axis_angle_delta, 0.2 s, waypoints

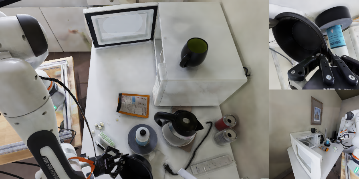R 339 -425 144, 88 9 -46, 1 98 21, 12. Camera 357 -515 960, 11 45 -89, 97 -24 0

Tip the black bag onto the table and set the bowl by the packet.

position: -0.7 0.3 -0.2; rotation: 0.54 0.28 -0.79 3.8; gripper: 0.0
